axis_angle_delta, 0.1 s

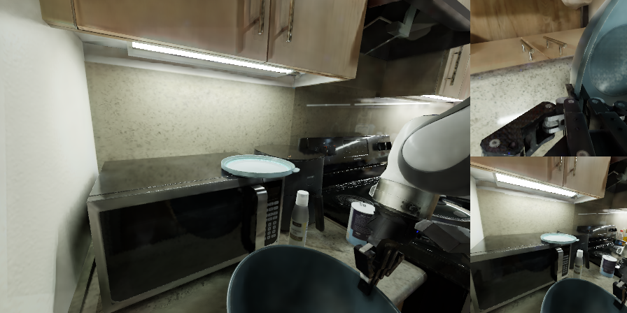R 342 95 111, 2 27 -96, 8 96 27, 6. Camera 180 481 440, 87 -43 -22, -44 -90 3

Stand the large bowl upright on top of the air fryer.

position: -0.2 -0.1 1.2; rotation: 0.12 -0.83 -0.54 0.1; gripper: 0.0
